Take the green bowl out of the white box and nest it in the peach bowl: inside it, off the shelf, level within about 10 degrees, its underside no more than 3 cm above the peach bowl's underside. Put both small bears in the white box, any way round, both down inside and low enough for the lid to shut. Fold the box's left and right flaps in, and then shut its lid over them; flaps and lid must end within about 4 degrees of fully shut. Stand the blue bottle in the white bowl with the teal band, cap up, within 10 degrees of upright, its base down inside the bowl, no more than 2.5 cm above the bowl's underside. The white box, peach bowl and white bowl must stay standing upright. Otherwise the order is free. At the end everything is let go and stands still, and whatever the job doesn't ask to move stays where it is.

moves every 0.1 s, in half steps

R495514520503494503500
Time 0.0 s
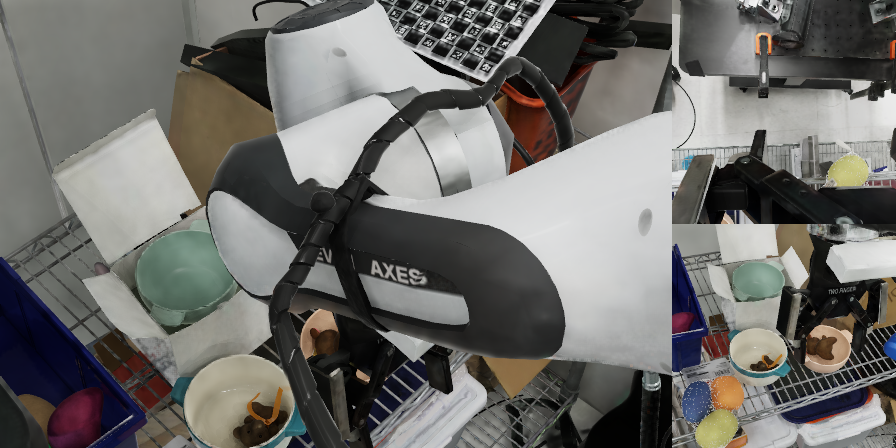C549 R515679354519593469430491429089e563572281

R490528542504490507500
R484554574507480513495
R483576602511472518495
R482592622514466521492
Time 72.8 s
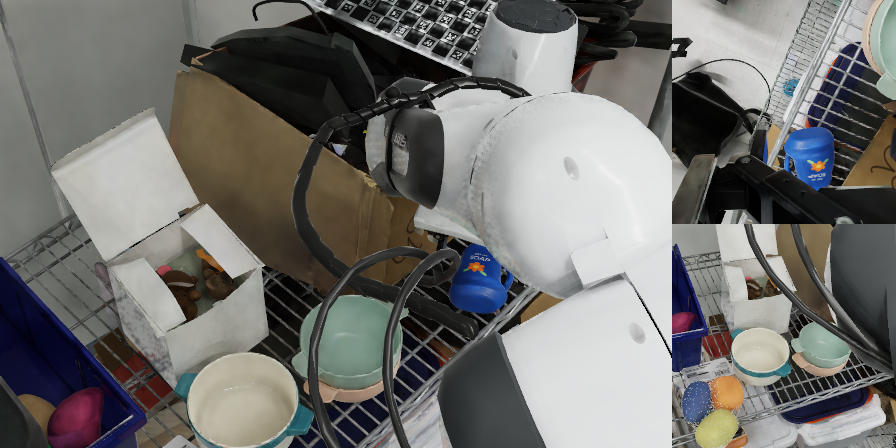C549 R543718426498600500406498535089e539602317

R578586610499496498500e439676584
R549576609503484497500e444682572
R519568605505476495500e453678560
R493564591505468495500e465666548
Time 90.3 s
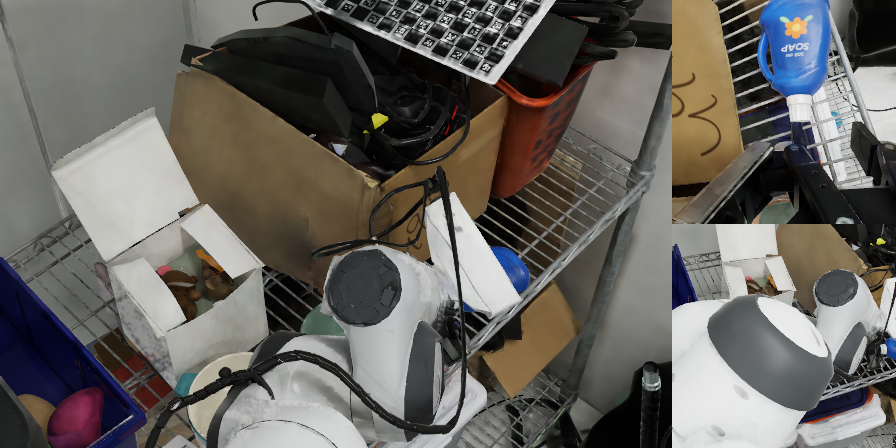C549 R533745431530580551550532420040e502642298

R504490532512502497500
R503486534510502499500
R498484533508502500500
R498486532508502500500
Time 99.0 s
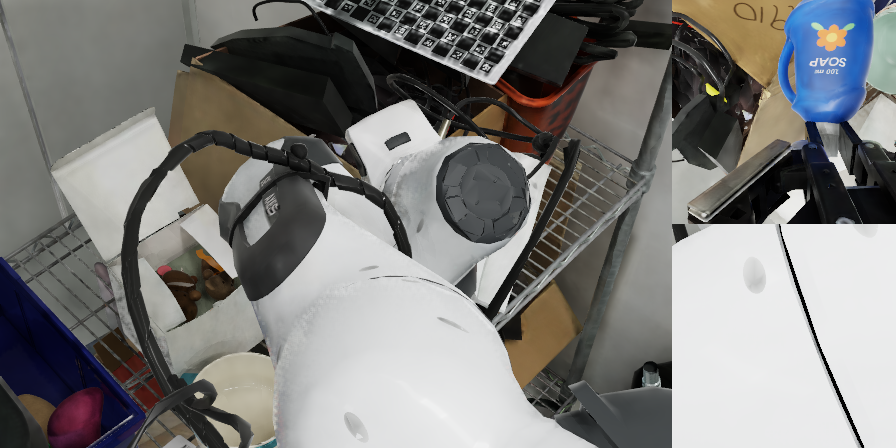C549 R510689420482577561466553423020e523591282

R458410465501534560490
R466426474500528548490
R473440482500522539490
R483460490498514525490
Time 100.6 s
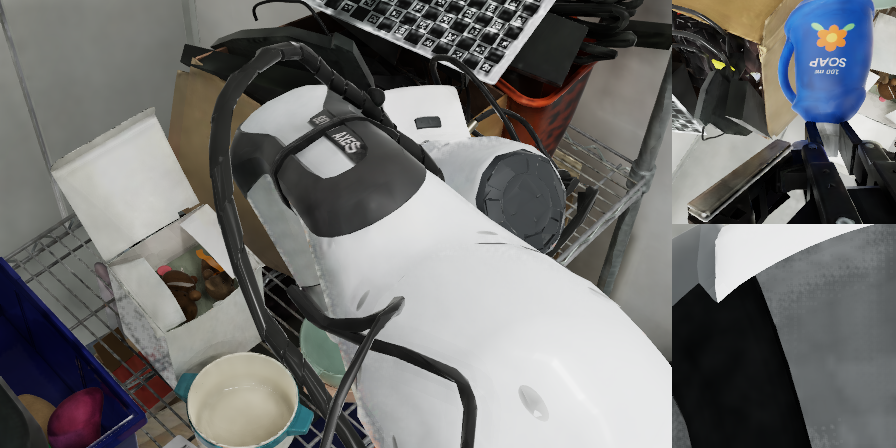C549 R504677416471570565440540431020e534582278

R501504504
R501502504
hold
hold
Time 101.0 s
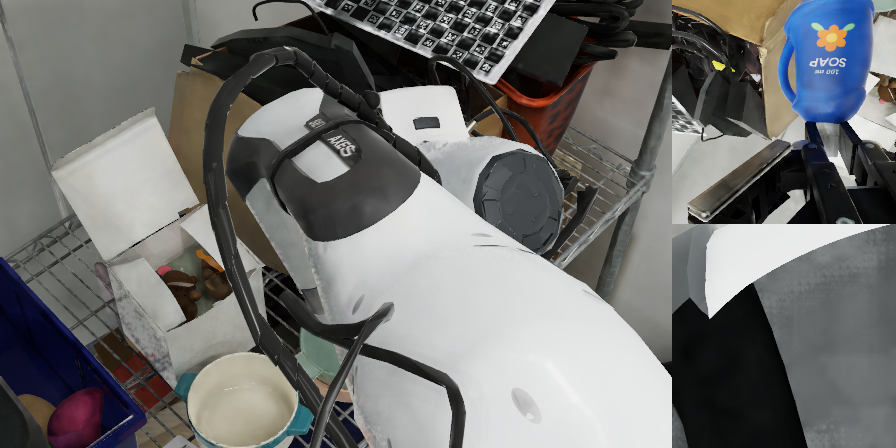C549 R504677416472570565441541431020e533582278

hold
hold
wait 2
R499496502e502500501
R498494507e501500502
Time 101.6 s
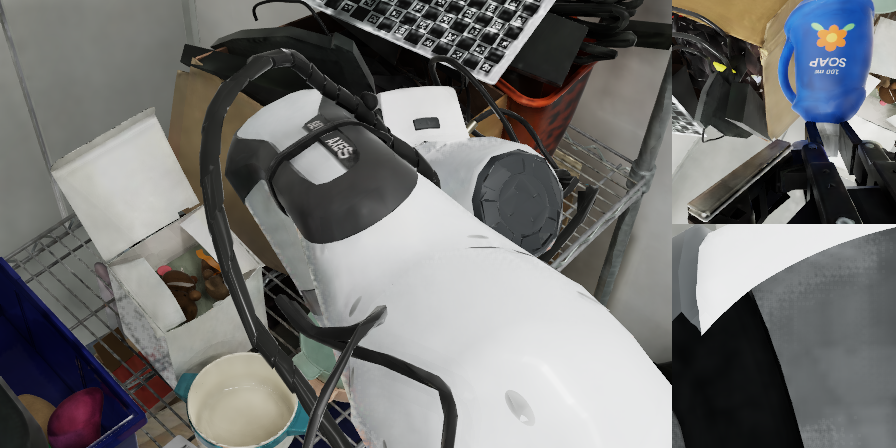C549 R504677416472570565441541431020e533582278

R497492511501502502490e497502503
R496488516501506502490e495504503
R495486522501508504490e489508505
R494482526503512503490e485512506
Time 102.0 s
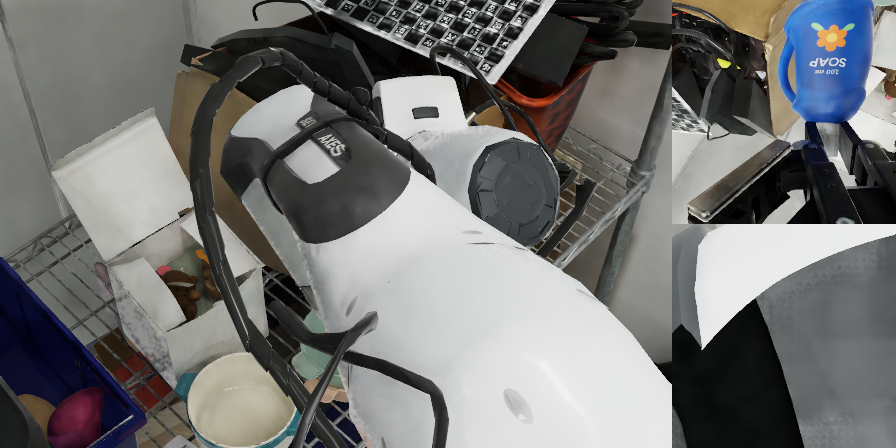C549 R504675418472570566438540432020e532583278

R494480533503514503490e479514507
R491476537503518503490e478518510
R488474542505520505490e474520511
R485472545506522507490e471524514
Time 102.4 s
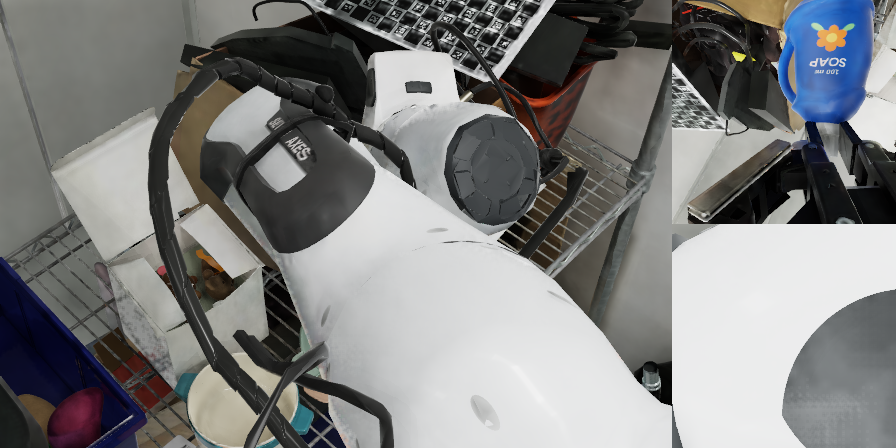C549 R503671423476568569432539438020e530584279

R483470548508522506490e469526516
R480468551508524508490e467528517
R477468554509524510490e466530519
R471466557509526512490e464534522
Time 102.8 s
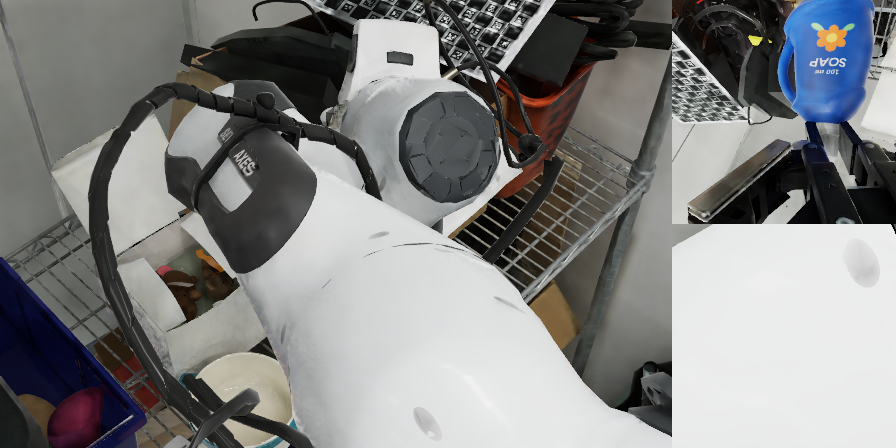C549 R500665430481565574424537447020e526588281

R469466558512526513490e465536524
R464466559512526515490e463538526
R459468558515524517490e464540528
R455470557515524519490e464542530
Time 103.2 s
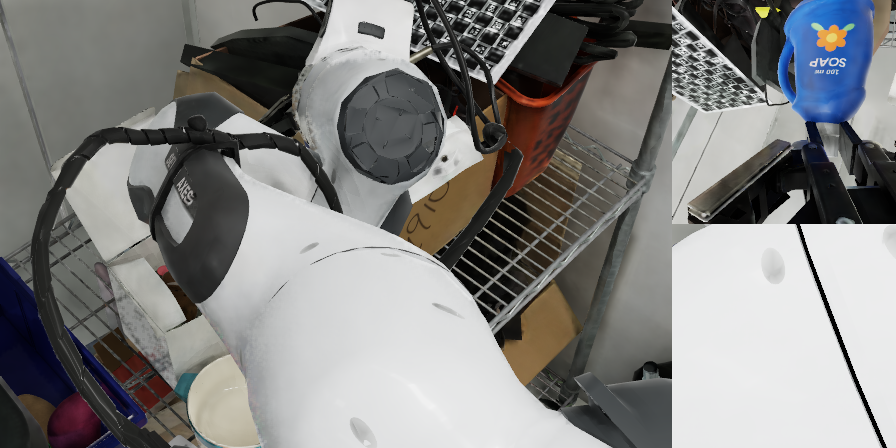C549 R495659437485559579415533459020e522592283

R451472558516522521490e467544531
R446474555514522523490e467546533
R442476554515520525490e468548535
R437480553515518527490e470550537
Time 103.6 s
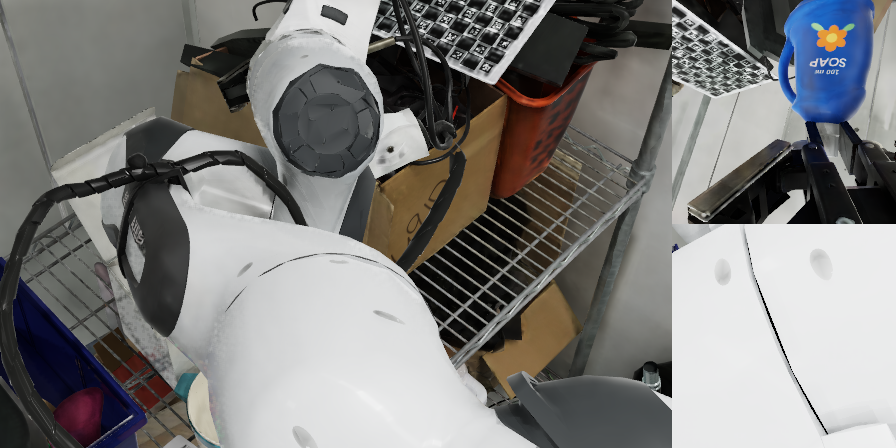C549 R487654444487552584408525470020e518597287

R434484550516516529490e473550538
R432488547516514529490e475552540
R429494545514512531490e477552539
R428498541512510532490e480552540
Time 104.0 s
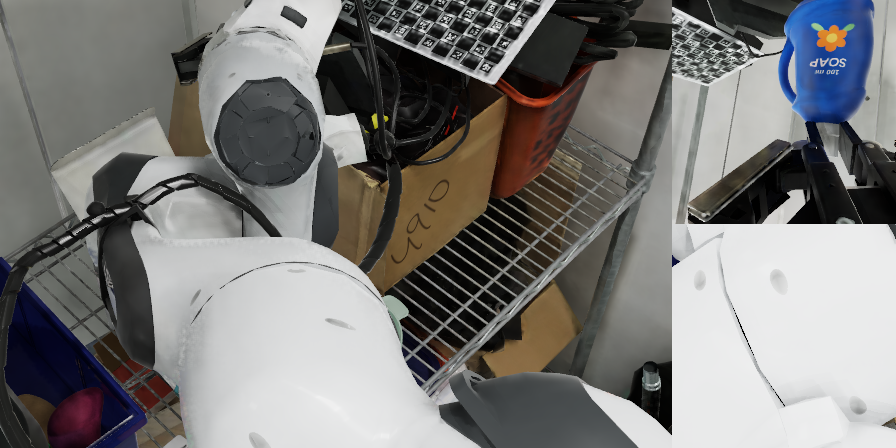C549 R476652449486544589403513478020e514603291

R427502538513506534490e482552542
R427506536511504534490e484552541
R426510532509504533490e486550541
R427512529507502533490e489550538
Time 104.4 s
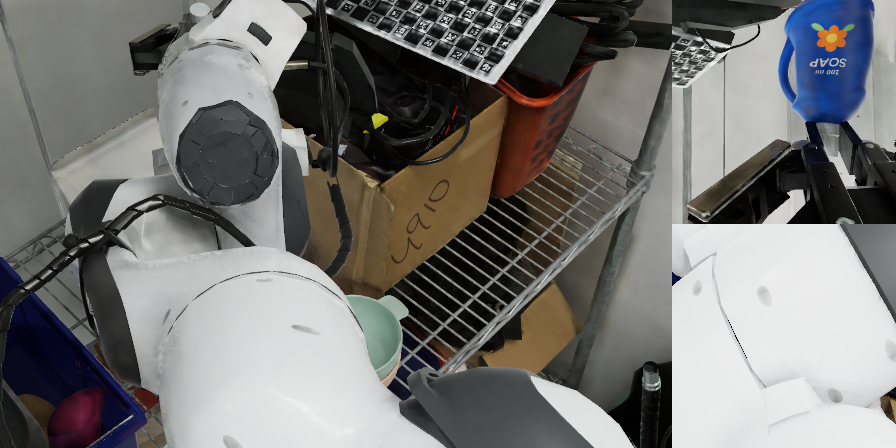C549 R465653452482538591402498481020e512610295

R430516524507502533490e491548537
R433520521505500534490e494548539
R435524519504498532490e495546536
R438524516502498531490e499542535
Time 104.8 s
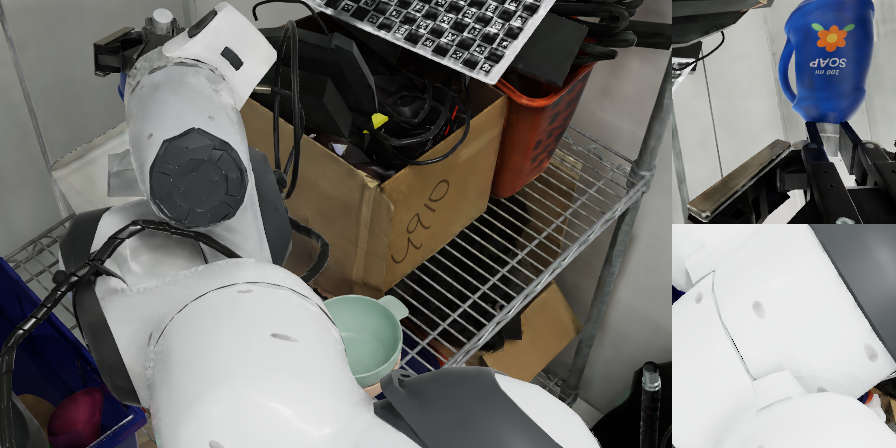C549 R455656454476533591403483481020e510616299

R441522513502496531490e500540533
R447522512501496529490e502536531
R453522510499496527490e502532531
R459522511498496523490e503530526
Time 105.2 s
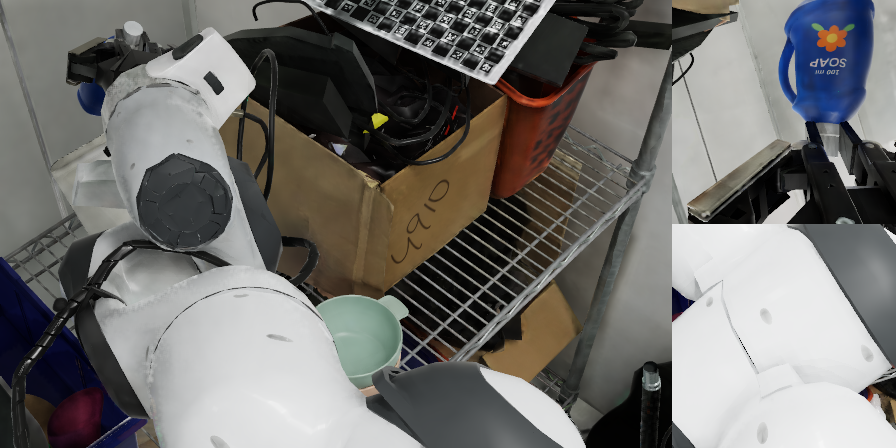C549 R447660454471531591407470480020e510621302

R465518509499496521490e502528522
R471516508499498519490e501526520
R477514506500498516490e500522516
R481510505499498513490e501518512
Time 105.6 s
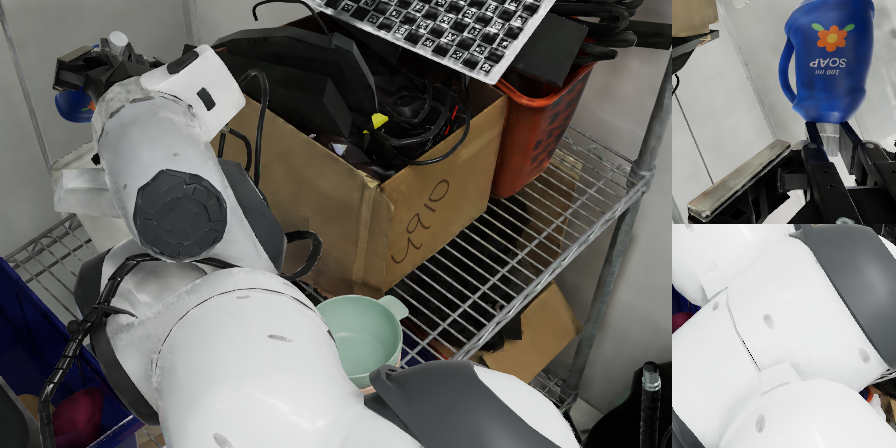C549 R443663454467529590410462479020e510623305

R485504506500498508490e501514512
R494500508e503508510
R500496508
R503494510
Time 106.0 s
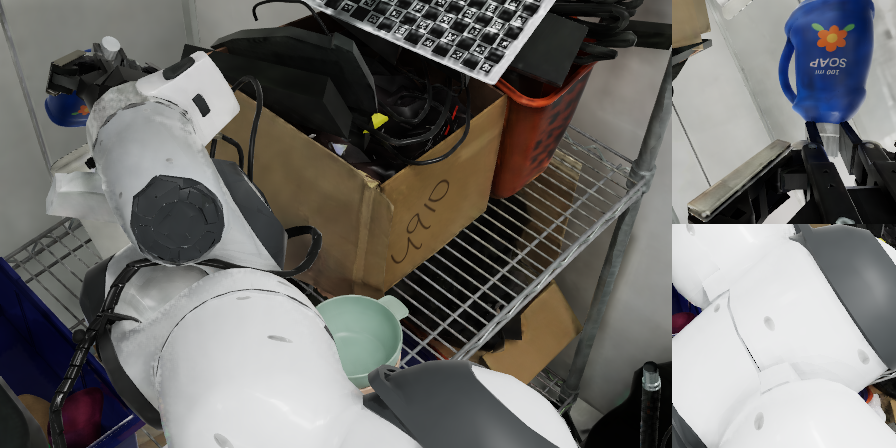C549 R441664454466529589411460479020e510624305

R504494507
R504494507
R504496507
R502498506
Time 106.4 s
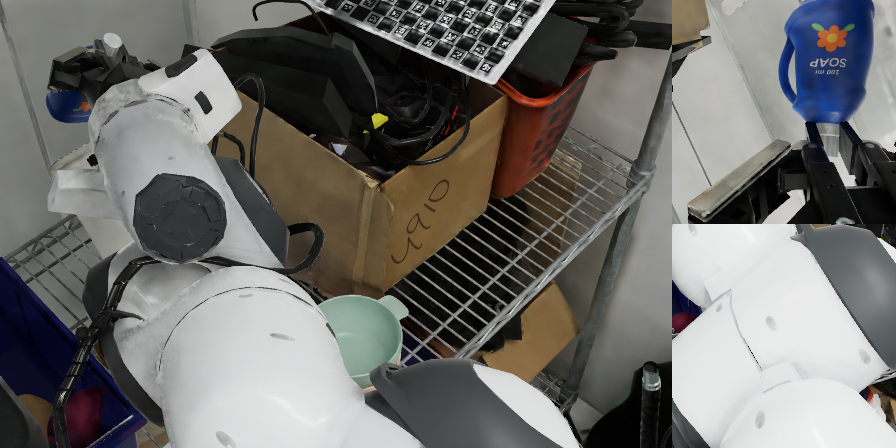C549 R442663454466528589411460479020e510625306

hold
hold
hold
hold
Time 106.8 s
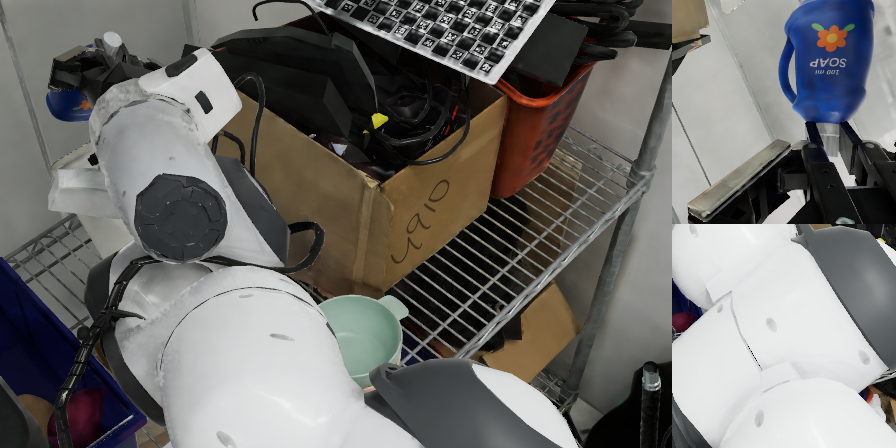C549 R442663455465528590411460478020e510626306

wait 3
R487512514
R475524529
R463544541
R457560550
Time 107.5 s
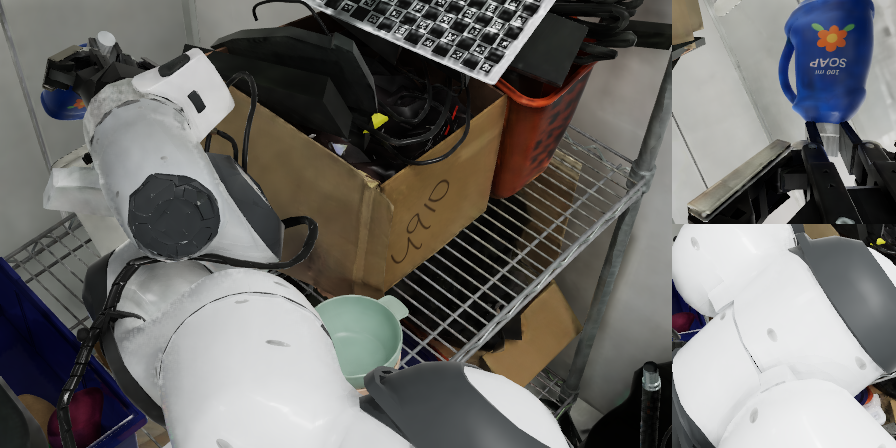C549 R439666457465528590411460478020e510631308

R465574540
R472580528
R480582518
R485578512
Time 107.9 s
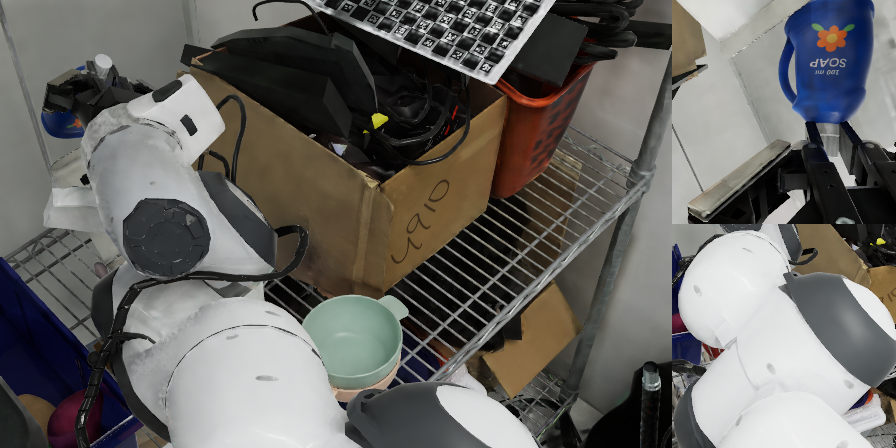C549 R436677461465527590411460477020e511643313

R493562506
R502548499
R520516480497502497490
R533486460497502495490
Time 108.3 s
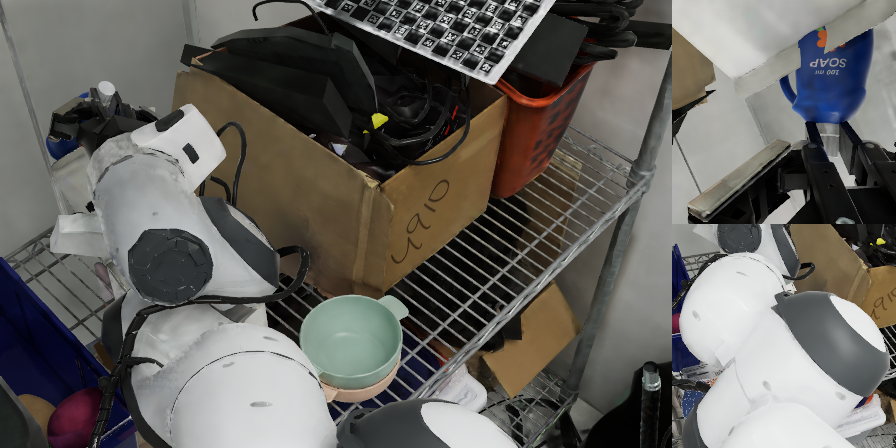C549 R436685460464527589411461477020e510648313

R542464448494502485490
R545454435489502474490
R559460418486502469490
R574470404483502465490
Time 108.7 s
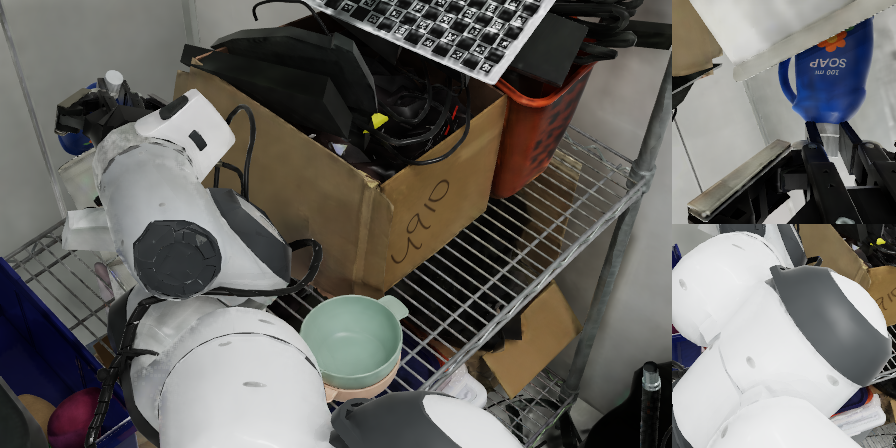C549 R441677456467529590408469476020e508636307

R586494385481502466490
R589514367481502466490
R589534357480500462490
R588546355479500460490
